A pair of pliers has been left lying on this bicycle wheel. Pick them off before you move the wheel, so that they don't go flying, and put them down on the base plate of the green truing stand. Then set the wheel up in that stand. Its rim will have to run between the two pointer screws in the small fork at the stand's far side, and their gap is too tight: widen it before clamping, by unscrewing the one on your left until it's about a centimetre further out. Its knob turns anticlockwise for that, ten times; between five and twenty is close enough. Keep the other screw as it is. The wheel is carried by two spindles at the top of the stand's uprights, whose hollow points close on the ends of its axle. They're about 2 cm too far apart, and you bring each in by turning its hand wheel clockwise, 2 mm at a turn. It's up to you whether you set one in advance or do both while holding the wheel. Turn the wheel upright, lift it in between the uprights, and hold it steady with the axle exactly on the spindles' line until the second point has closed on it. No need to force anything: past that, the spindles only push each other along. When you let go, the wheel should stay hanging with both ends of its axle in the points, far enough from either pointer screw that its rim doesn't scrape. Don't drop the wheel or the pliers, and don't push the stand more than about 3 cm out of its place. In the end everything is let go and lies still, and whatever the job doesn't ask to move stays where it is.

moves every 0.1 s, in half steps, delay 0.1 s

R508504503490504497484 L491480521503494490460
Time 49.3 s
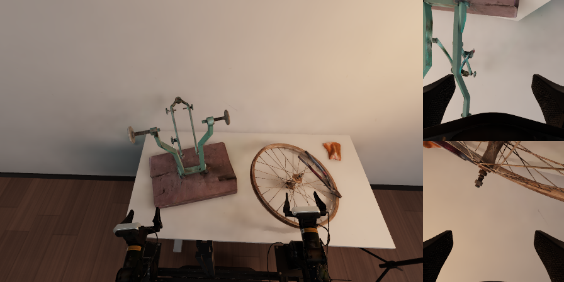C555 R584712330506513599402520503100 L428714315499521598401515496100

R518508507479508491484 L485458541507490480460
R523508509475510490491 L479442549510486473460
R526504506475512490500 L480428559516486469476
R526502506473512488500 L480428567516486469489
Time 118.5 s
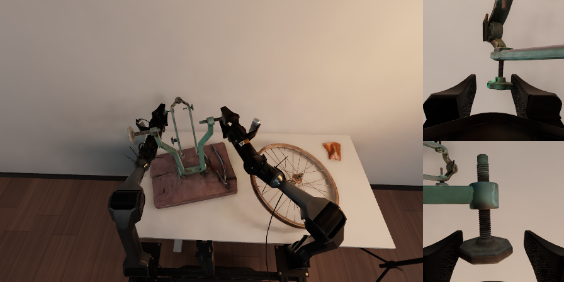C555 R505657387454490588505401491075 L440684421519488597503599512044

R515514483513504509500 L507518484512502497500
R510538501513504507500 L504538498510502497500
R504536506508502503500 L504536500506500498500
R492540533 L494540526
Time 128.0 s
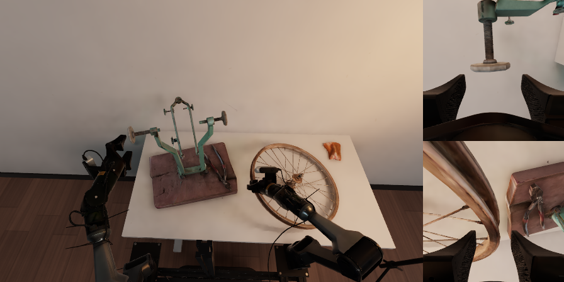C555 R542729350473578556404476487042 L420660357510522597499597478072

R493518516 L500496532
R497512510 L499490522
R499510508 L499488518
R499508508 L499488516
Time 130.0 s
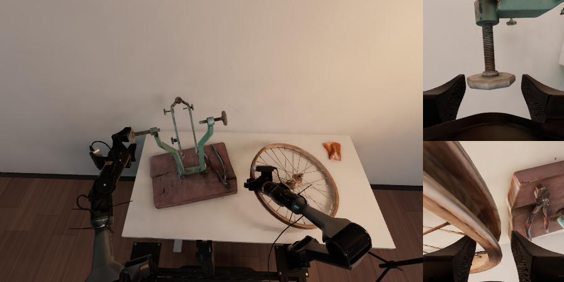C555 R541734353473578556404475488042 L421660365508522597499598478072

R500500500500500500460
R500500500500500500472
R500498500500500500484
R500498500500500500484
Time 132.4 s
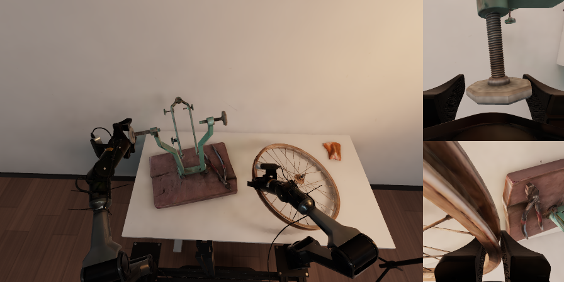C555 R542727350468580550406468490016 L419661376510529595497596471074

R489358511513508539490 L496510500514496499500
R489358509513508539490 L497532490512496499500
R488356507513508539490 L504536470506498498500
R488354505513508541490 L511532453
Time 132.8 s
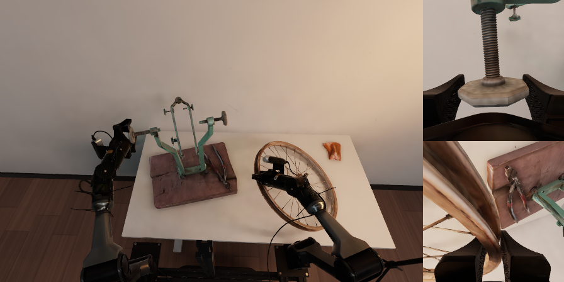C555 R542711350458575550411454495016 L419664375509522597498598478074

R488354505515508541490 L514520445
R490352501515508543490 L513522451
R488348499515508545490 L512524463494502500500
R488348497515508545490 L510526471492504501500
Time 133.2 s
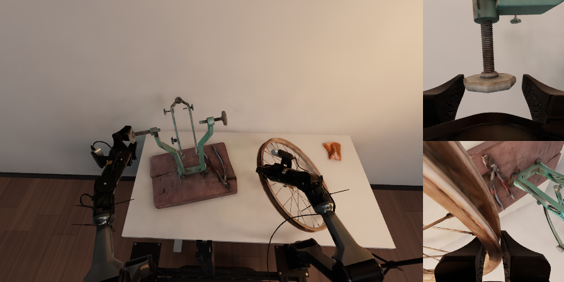C555 R543699351450569552418442498016 L421661367508517598499599483074

R487336491513510551490 L505498490490504499500
R487324487512510557490 L504470504490504499500
R487354487513506547490 L503472508492502499500
R485364485513506547490 L492472533
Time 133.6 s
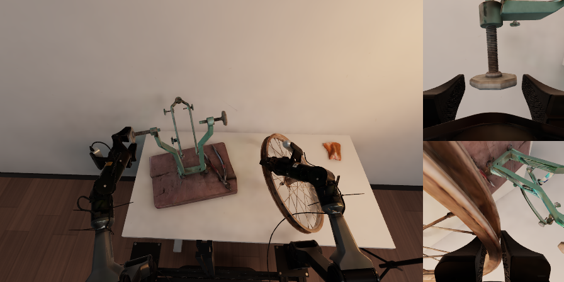C555 R544682351440557556433426503016 L422658365509520598498598480074

R485368483515504547490 L486470557
R487372481513504545490 L482462565
R484362477514506553490 L484464557506498500500
R484354475514506561490 L483464547512498499500
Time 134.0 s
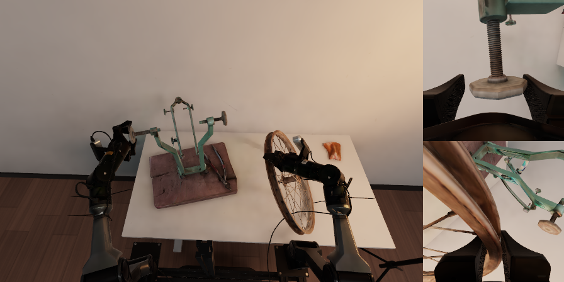C555 R545674351435549558443418505016 L420660373510528595498596472074

R484360471514506563490 L489490523514496499500
R484366471514504561490 L492518503514496499500
R484382471516502553490 L495534492512496497500
R486394467516502555490 L504538466506498498500
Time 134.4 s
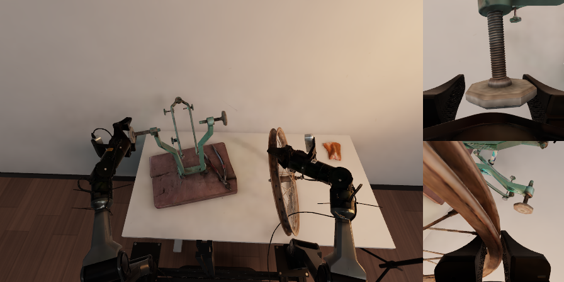C555 R546662351428531563467406508017 L419662376509523597498597477074

R488400467516502557490 L512532441
R488408469515502549490 L510520445
R471410456513496547490 L511524453
R456410443511492545490 L511524461492502501500
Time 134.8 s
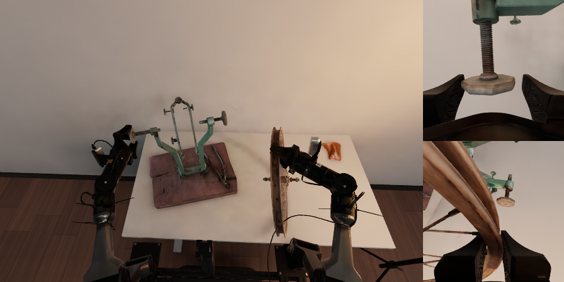C555 R546658349427517566482402506017 L421661368508517598499599483074

R439408428511486539490 L507504480492502499500
R424406419508482534490 L504482498492502501500
R426408419508482528490 L503470508492504501500
R433408422510482525490 L494462534
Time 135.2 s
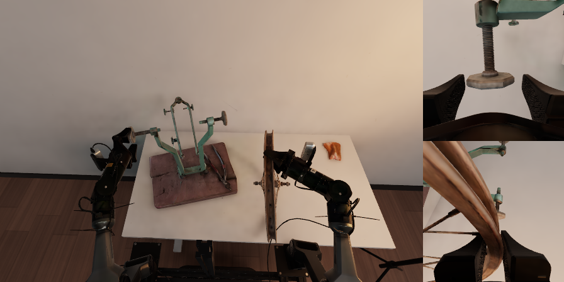C555 R538656342422512562490401506017 L422659365508519598498598481074

R441408428513484521490 L488466557
R452408439515488519490 L484460563
R450402439517488521490 L484460555506498498500
R446396437515488521490 L485466545512496497500
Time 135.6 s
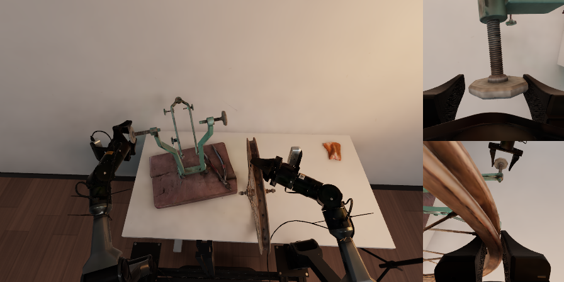C555 R526655334416513552490401508017 L420660373510528596497596473074

R438390438516484523490 L489494523514496499500
R436384440514482527490 L492518507516496499500
R449382449514484531490 L496530496512496497500
R451378459514488531490 L504534472506498498500
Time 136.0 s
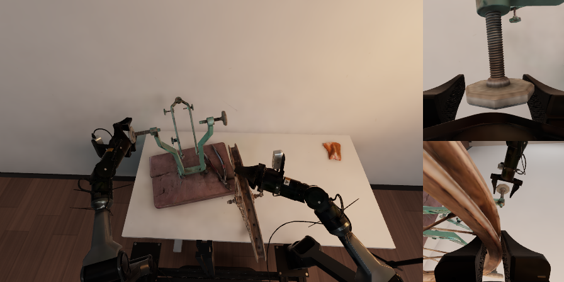C555 R513655326410516540485401506016 L419662377509523597498597477074

R447370463512490535490 L511528453
R445360464510490537490 L512524443
R474356472509496542490 L509528461
R503352478509502544490 L505530484494502500500
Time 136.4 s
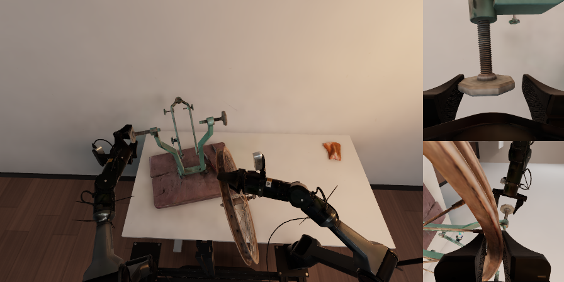C555 R500657322407520530480402503017 L421662369508518598499598482074

R523358484509506544490 L504532498492502501500
R499358488511506541490 L505530492492502499500
R473354490513506539490 L505526482492502499500
R482358493514508537490 L505528484492502499500
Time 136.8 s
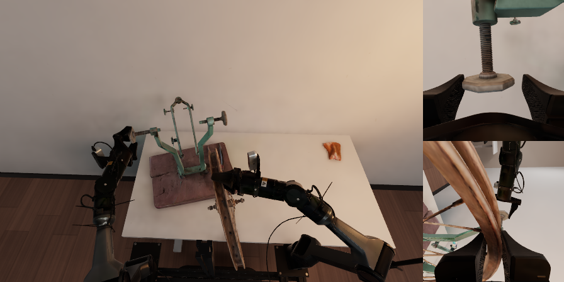C555 R493653320405518526483402505016 L421661367508517598499599483074

R482352497515510539490 L505524482490502499500
R506354498515510541490 L505526490490502499500
R520352499517510541490 L506526494492504499500
R536352500517510543490 L506526498492504501500
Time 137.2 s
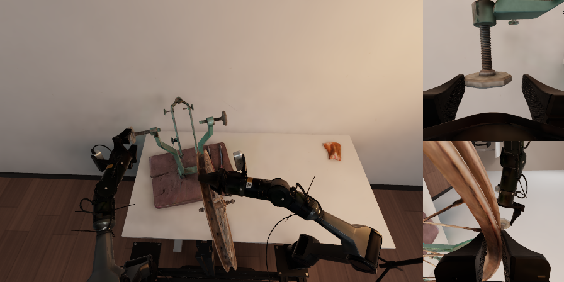C555 R486654319405520524481402507016 L422661364507518598498598482074

R540352497517512543490 L506526500492504501500
R542352497517512541490 L506526500492504499500
R542354499515512541490 L504526500492504499500
R514350507517516541490 L503496508492504499500
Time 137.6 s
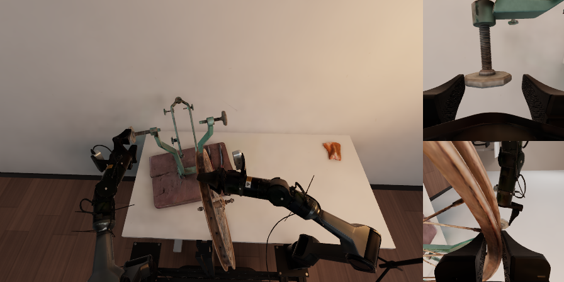C555 R486651319405518525483402506016 L422661364507518598498598482074

R483360517518518537490 L501466514494502498500
R479396521514516529490 L501466514
R470422532511518521490 L492456535
R462436537509518517490 L488446557
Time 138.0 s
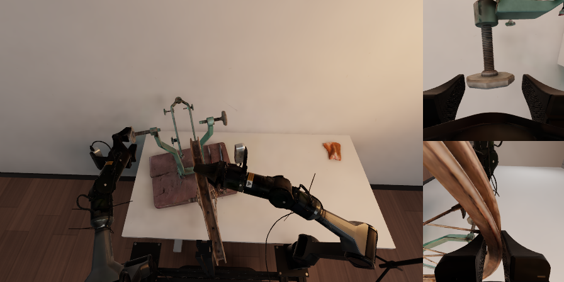C555 R483636320405506531494400499016 L421660366509523597499597477074

R462434535509516519490 L488444563
R473408542520516525490 L489458553506500500500
R481382545528516530490 L491460539512498499500
R489366545536516534490 L494462530514498501500
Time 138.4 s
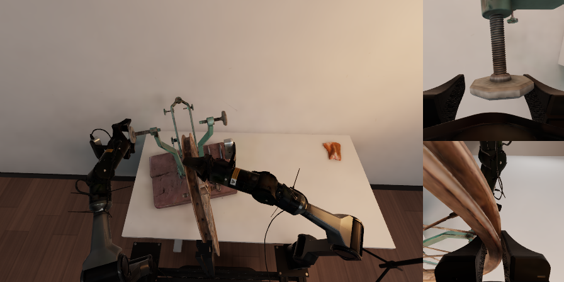C555 R474636327408508538492400501016 L419660375510528596498596472074

R501366544540514531490 L497488514514498501500
R511374541540512529490 L498516502514496499500
R516388537538510526490 L500530494512496499500
R520400531534510524490 L504520470510496499500
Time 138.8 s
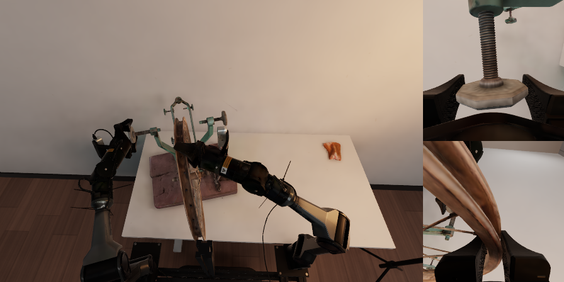C555 R471628333409500541497400493016 L420663376510525596499597475074

R522406523530510524490 L509512451508498501500
R523410518528508524490 L512520443
R527414510526508522490 L511520453
R530418506525508520490 L508518465
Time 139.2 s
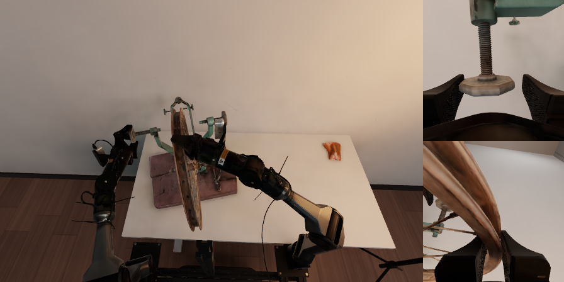C555 R469625337409496540499401488016 L421662369509518598499598482074

R532420502523510520490 L506520474492500501500
R534422502523510520490 L503514486492500501500
R534424502523510520490 L502510498492502501500
R534424502523510520490 L500504504494502500500
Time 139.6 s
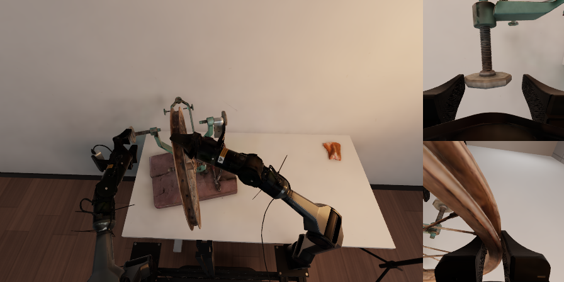C555 R468624337408496540500401488016 L422661364508518598499598482074

R532428502523510518490 L501498508
R530436502519510517490 L501492510
R526448500515508515490 L501488510
R518464499511504511490 L499490510
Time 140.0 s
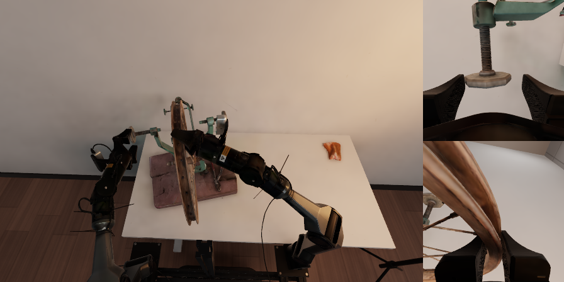C555 R470618338410489542503402482016 L422661364508520598499598480074

R508482499505502508490 L499490508
L501490508
R494508498 L500490506
R492510499 L500490506
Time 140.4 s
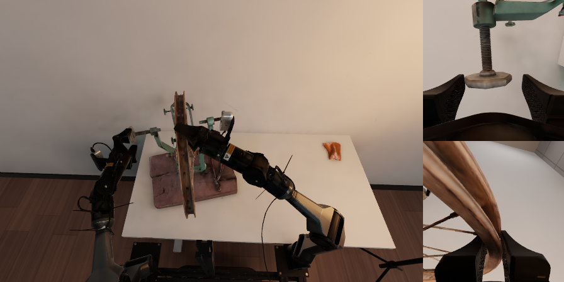C555 R473613338412482543508403476016 L422661365509522597499598478074

R494510500 L500490506
R494510500 L500492506
R494508500 L500492504
R496506500 L500492502
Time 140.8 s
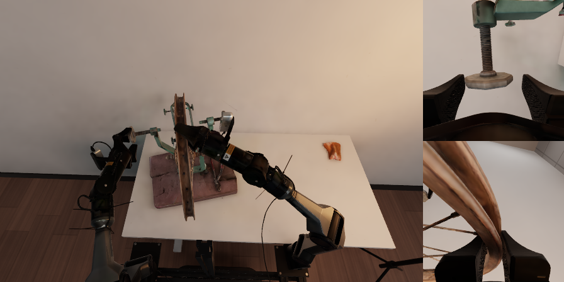C555 R473614338411483543508403479016 L422661365509522597498598478074

R498504500 L500494500
L500494498
L500494498
L500494498
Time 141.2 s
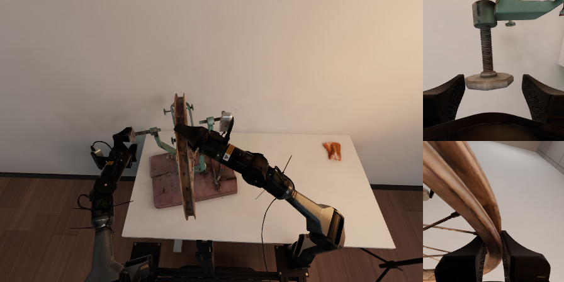C555 R472614338411483543507403478016 L422661366509522597498598478074

L500494498
L500496498
L500496498
hold
hold
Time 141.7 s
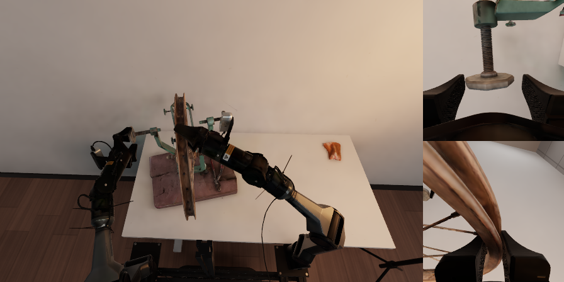C555 R472615338411483543507403478016 L422661366509522597498598478074

hold
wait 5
R493496514508496499490
R488492529518494501490
R487488539524492500490
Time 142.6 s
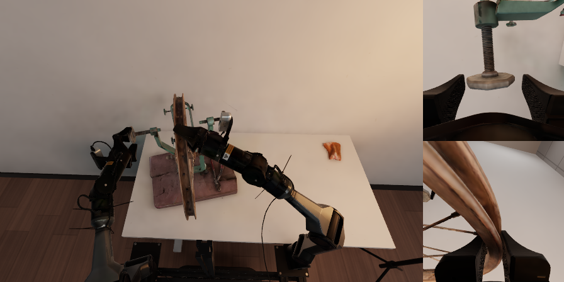C555 R471615339410483541508403477016 L422660365509522597498598478074

R493484541524494502490
R500482530522496501490
R503482514520494499490
R500484500518490497490
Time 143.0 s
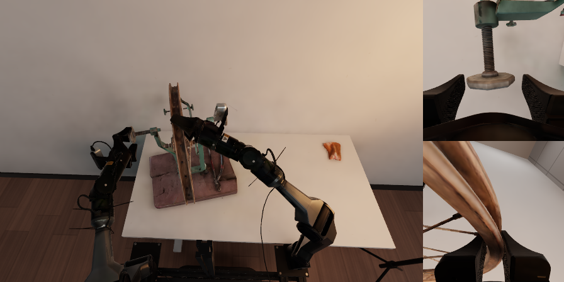C555 R469614349411476539511406466016 L422660365509522597498598479074

R495486490516486497490
R491490481514482495490
R486494475516480493490
R484498471517478491490
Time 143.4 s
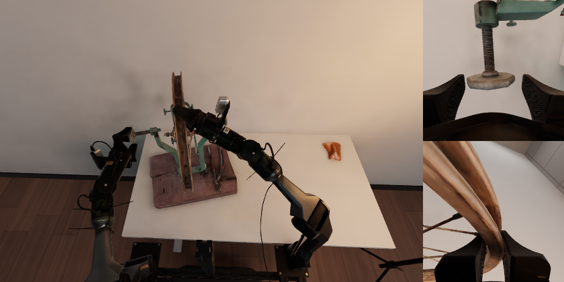C555 R470612354413472540513408463016 L422660365509521597498598479074

R484498467517478491490
R485498459515478491490
R489496453513478491490
R489498453513478489490
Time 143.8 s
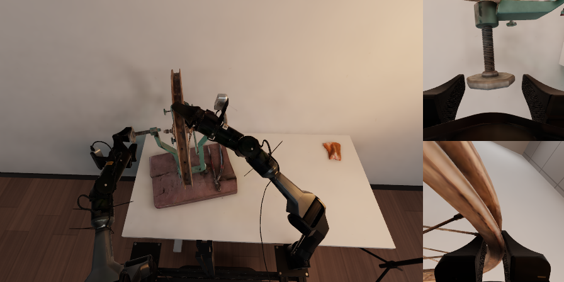C555 R469612356413470539514409461017 L422660365509521597498598479074

R489498451513478489490
R491498451513478489490
R489500453511480489490
R489502455509482491490
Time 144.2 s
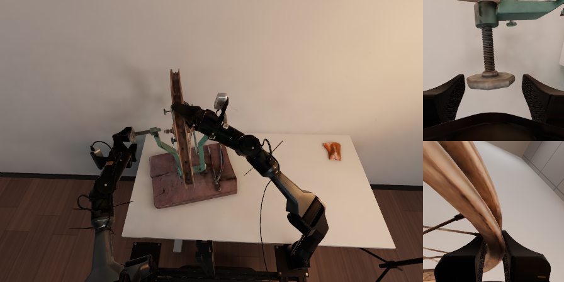C555 R469612355412471537513410459017 L422660365509521597498598479074

R491500460506484494490
R492502468504486494490
R494502474502490496490
R497502484500494498490
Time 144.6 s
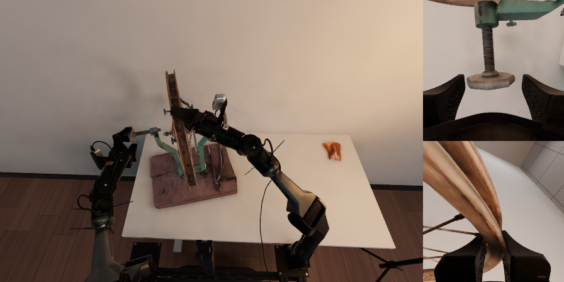C555 R468612351409472530513410458017 L422660365509521597498598479074

R500500494
R498502502
R498504504
R496504506
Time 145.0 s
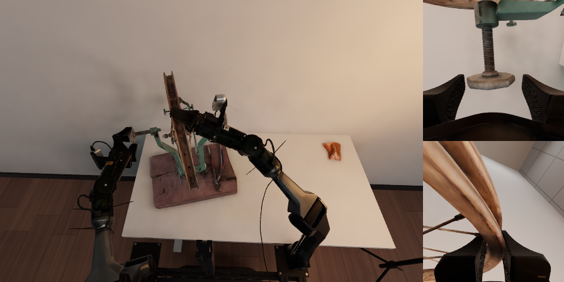C555 R469611350408472529514410458017 L422660365509521597498598479074

R498504506
R498504506
R498504504
R498504504
R498502504
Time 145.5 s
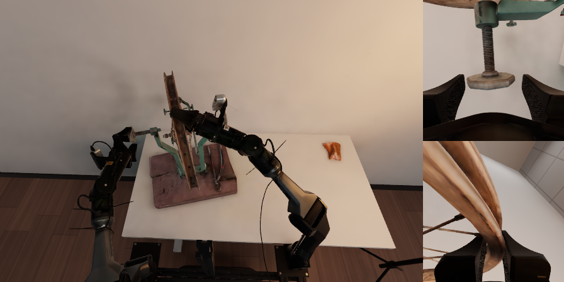C555 R469611350408473529513410458017 L422660365509521597498598479074

hold
hold
hold
R496498506
R495496510500500502490
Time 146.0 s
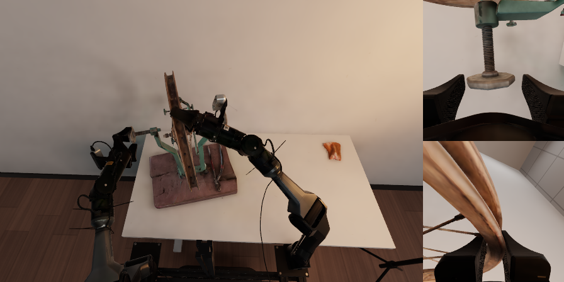C555 R468611350409472530513410458017 L422660365509521597498598479074

R495496514
R497496512500500502490
R497494512498500504490
R499494516
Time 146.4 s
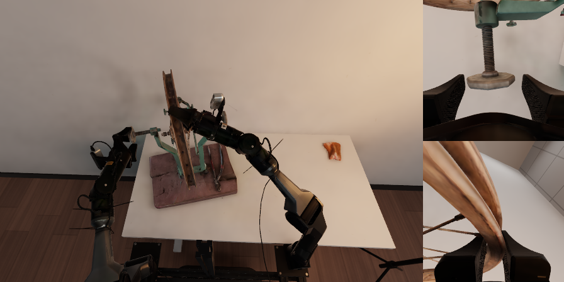C555 R467611352409472530514411458017 L422660365509521597498598479074

R501494512
R503494508
R502498504
R504498504
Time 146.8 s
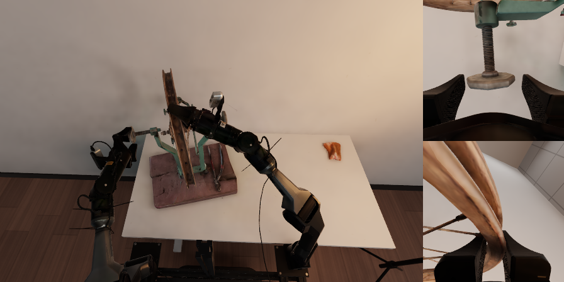C555 R466611353409471530515411458017 L422660365509521597498598479074

R504498502
R504498504
R504498502
hold
hold
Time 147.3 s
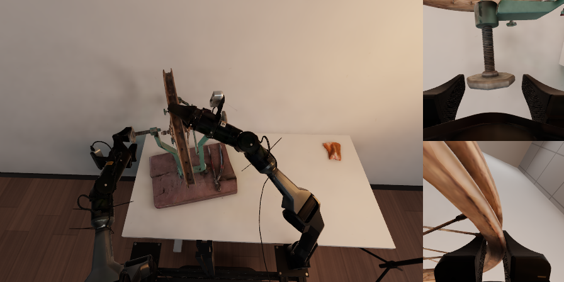C555 R467611354409471530515410458017 L422660365509521597498598479074

hold
R502498502500502502490
R502496504
R503496510
R503494514500504504490
R501496518
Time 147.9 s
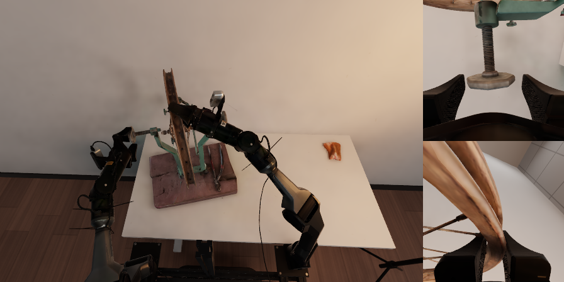C555 R467610354410470531516410458017 L422660365509521597498598479074

R499498520
R497500522
R495502522
R495506518
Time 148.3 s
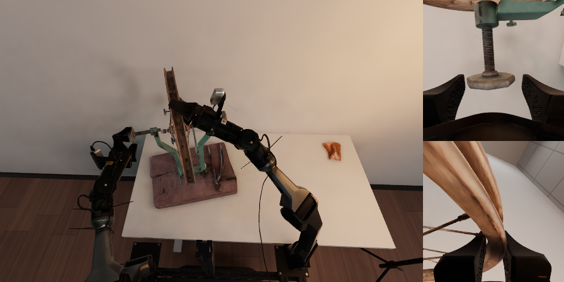C555 R467609356410469530517411459018 L422660365509521597498598479074

R495508516
R495508514
R495508514
R493510514
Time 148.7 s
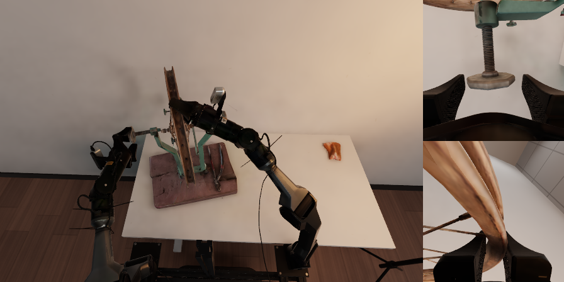C555 R467608356410468530517411459018 L422660365509521597498598479074

R493510513
R495510512
R495508512
R495508512
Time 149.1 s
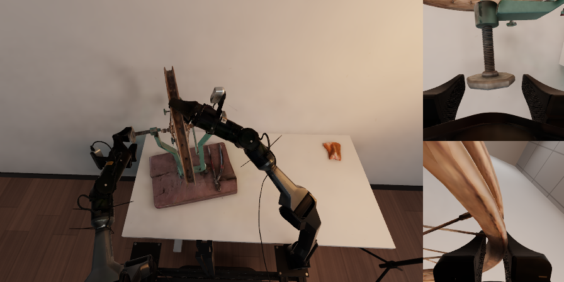C555 R467608356410468530517411458018 L422660365509521597498598479074

R497508510
R497508510
R499508510
R499508510
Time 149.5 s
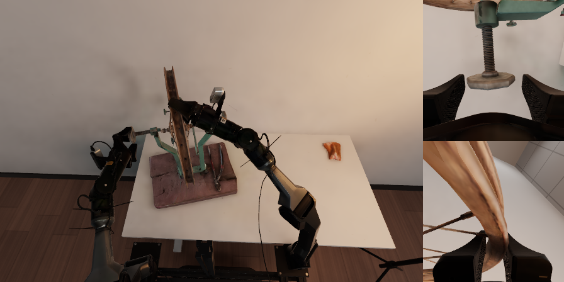C555 R467608356410468530517411457018 L422660365509521597498598479074

R499508510
R499506508
R499506508
R501506508
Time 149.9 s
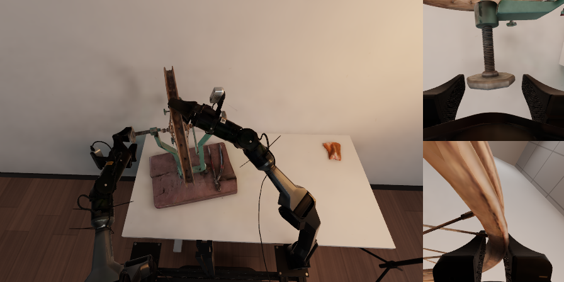C555 R467608356410468531517411457018 L422660365509521597498598479074

R499506508
R499506508
R498506506
R500506506
R500506506
R498506506
R500506506
R500506506
R500504506
R500504504
R500504504
R500504504
R500504504
R500504504
R500504504
R500504504
R498504504
R498504502
R498504500
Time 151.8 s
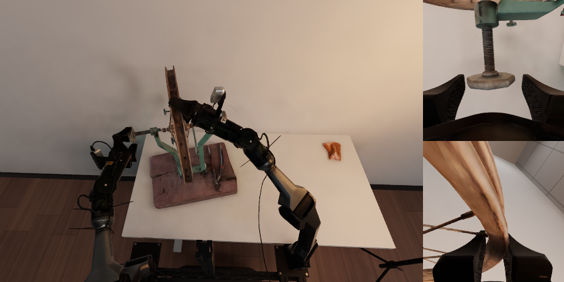C555 R467609358411468533517411458019 L422660365509521597498598479074

R497494482
R500482470504492502490
R506470466506494504490
R506472468506494504490
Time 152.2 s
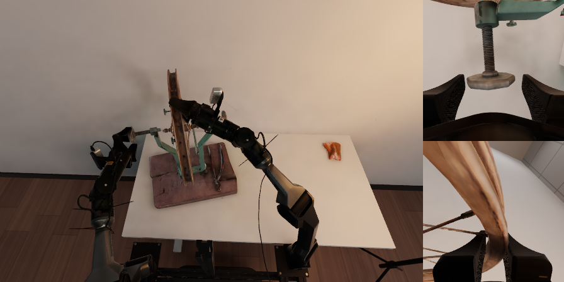C555 R466613362411471535514410460018 L422660365509521597498598479074

R500500500500500500490
R500500500
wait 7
R502494498500496502490
R502490494500494502490
R502488494500492500490
